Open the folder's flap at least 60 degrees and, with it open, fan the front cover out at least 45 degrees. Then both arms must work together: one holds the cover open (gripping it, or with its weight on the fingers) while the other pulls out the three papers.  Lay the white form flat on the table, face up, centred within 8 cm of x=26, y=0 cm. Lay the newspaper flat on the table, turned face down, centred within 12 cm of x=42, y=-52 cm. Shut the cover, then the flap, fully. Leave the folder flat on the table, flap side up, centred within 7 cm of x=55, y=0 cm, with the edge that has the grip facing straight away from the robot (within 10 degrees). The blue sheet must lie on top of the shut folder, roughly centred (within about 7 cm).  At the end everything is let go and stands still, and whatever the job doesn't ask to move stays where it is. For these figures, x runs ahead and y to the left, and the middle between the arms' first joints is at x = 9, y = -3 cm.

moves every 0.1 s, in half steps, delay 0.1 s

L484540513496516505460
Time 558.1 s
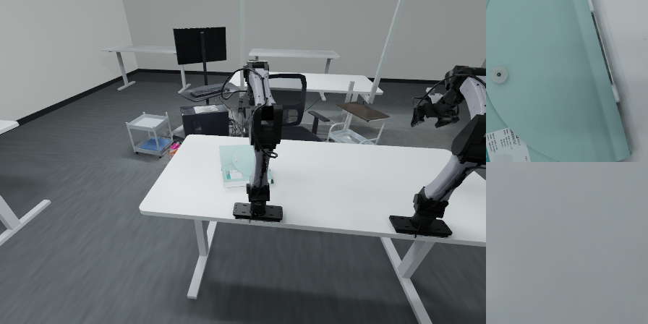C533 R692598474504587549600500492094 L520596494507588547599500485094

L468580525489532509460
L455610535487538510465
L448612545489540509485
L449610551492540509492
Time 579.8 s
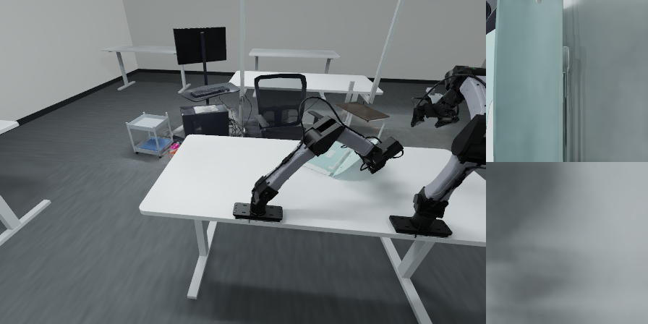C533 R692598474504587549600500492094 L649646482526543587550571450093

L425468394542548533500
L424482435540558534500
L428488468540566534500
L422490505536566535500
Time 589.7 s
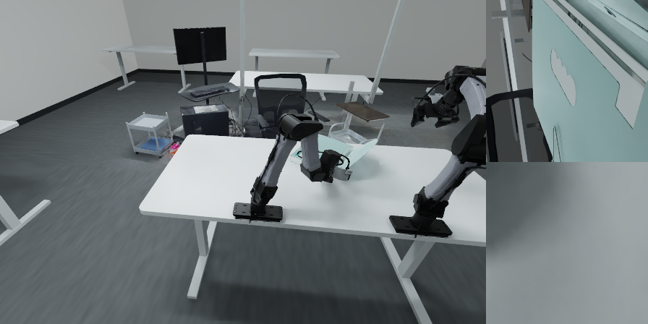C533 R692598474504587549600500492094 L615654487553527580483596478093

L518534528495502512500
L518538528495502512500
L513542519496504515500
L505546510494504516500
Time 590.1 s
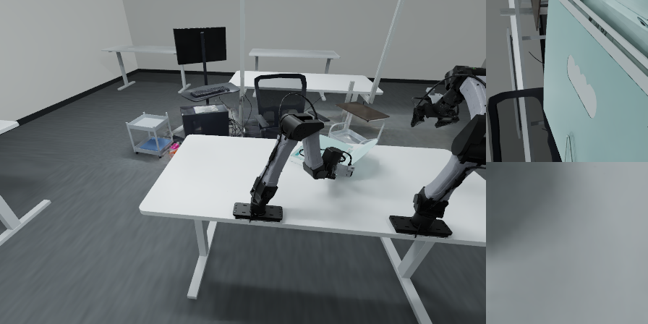C533 R692598474504587549600500492094 L618653491553526581485597479093

L500546506494504516500
L500544506494504516500
L500544506494504516500
L500544506494504516500
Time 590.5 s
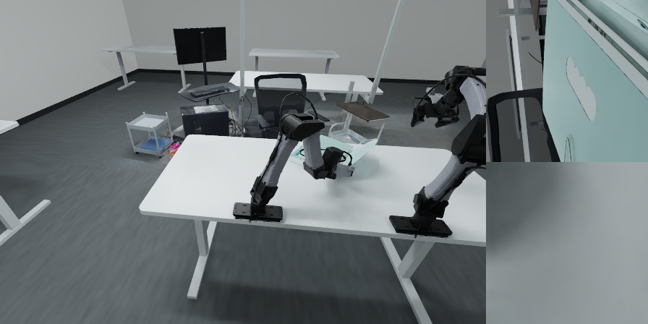C533 R692598474504587549600500492094 L618654491553527581484596478093

L499538504496504515500
L499524502498504509500
L496522499498502509500
L494520498496502507500
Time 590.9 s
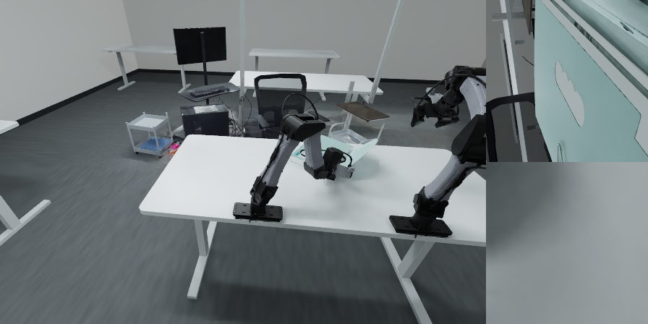C533 R692598474504587549600500492094 L618656492553529580481596478093

L493520499498500506500
L493520499498500506500
L493520499498500506500
L493518499496500507500
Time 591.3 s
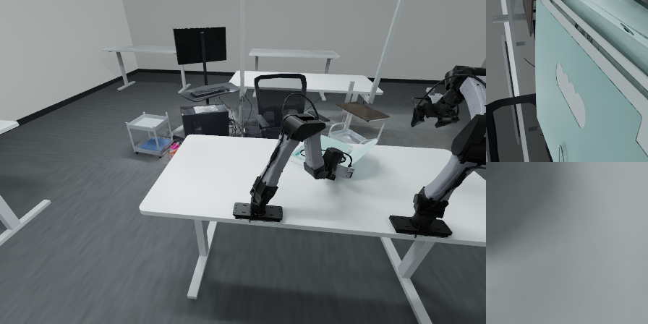C533 R692598474504587549600500492094 L619656492554528580481596479093

L491518498496500507500
L491520498496500507500
L493518496496500507500
L491518498496500507500
L494516498496500505500
L494516498496500505500
L494516498496500505500
L494516498496500505500
L494516498498500506500
L494516498496500505500
L494516498496500505500
L494516498496500505500
L494516498498500506500
L494516498498500506500
L485510487496498505500
L477504478496498505500
L472506471498498506500
L467508464498500506500
L471516470496500505500
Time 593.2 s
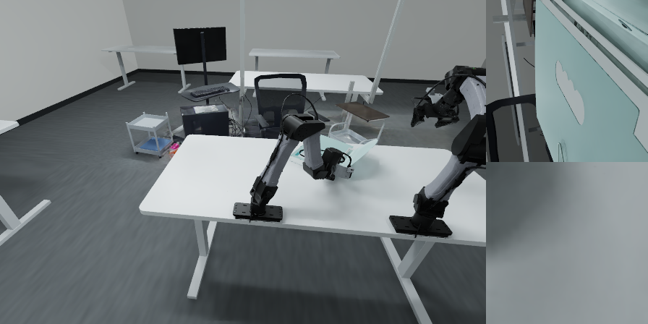C533 R692598474504587549600500492094 L617656491554529579481596479093

L475526474496500505500
L483526483498498506500
L489528491496498507500
L491526492496498507500
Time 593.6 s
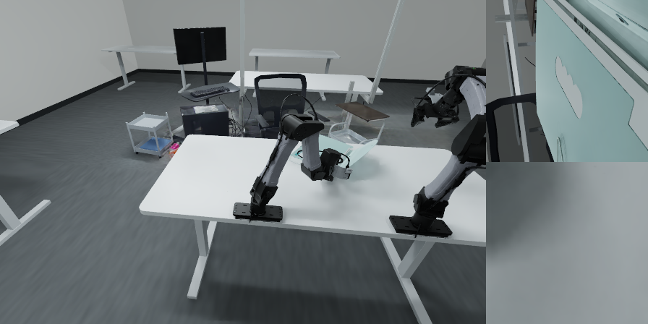C533 R692598474504587549600500492094 L615656490554527579482596479093

L492526491496498507500
L495526488496500507500
L493526486495500509500
L493526486495500509500
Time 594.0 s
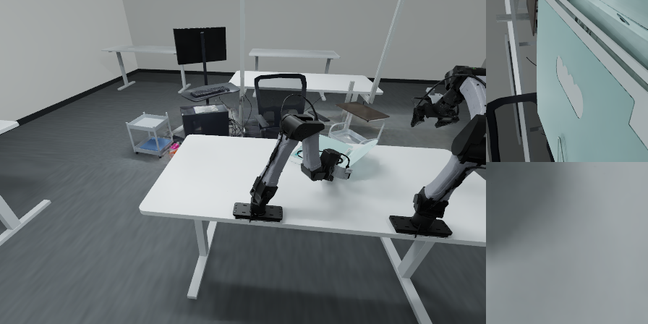C533 R692598474504587549600500492094 L615656490554527580483596479093

L493526486495500509500
L493526486495500509500
L492526488495498509500
L492526488495498509500
L492526488495498509500
L493526486495500509500
L493526486495500509500
L493526486495500509500
L489510488495498509500
L485490490496496507500
L480492475495498509500
L474494460496500507500
L481494463
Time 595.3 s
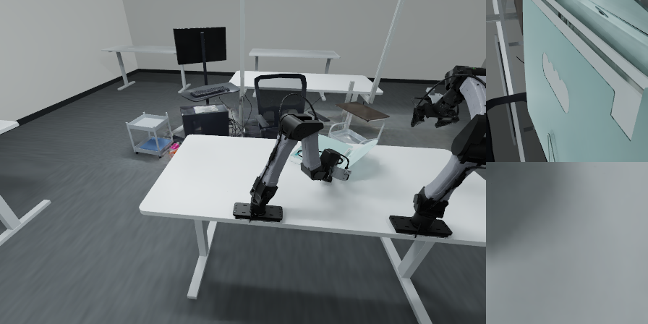C533 R692598474504587549600500492094 L611663488550538578471592474093

L503464479507498482500
L510468488507498482500
L515476492507500482500
L518476500507498482500
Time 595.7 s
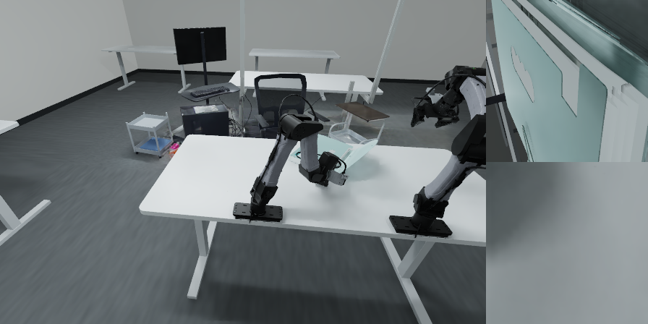C533 R692598474504587549600500492094 L610662487551537578471592475093

L522474505506498484500
L519476503504498485500
L518476500503500487500
L517476496505500488500
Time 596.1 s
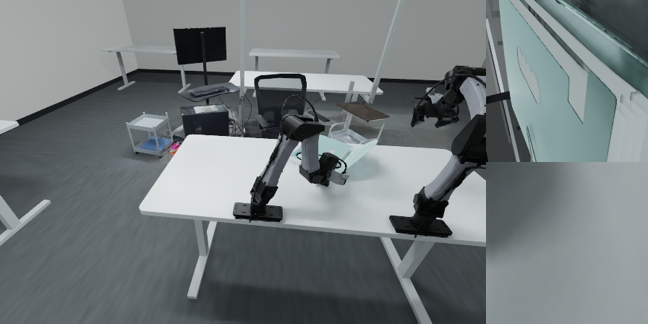C533 R692598474504587549600500492094 L611662488551535579474593476093

L517476496503500490500
L517476496503500490500
L514476496503500490500
L513476498503500490500
L513476498503500490500
L513478498502500488500
L513478498503500490500
L510478501503500490500
